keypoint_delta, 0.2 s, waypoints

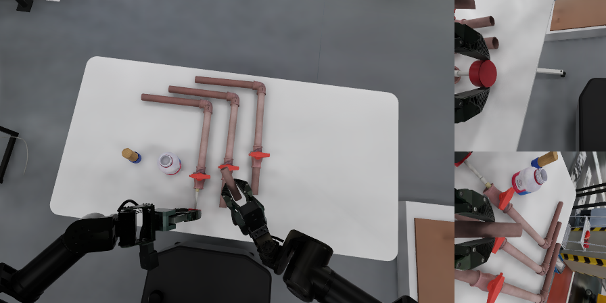R 14 853 77, -37 57 73, 89 0 45, 25. L -106 935 -7, 60 79 15, -80 60 7, 42. Camera 964, 0 98 21, 100 0 0

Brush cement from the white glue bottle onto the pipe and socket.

R500500500522500511477500488 L508498502533476490465527497
